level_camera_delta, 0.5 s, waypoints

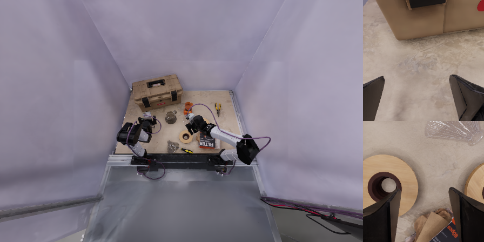R 98 873 412, -44 74 52, 74 -4 68, 66. L -298 901 520, -24 20 95, 97 11 22, 88. Camera 961, 1 88 48, 100 -1 0

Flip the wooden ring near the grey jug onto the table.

R483505484493489497501
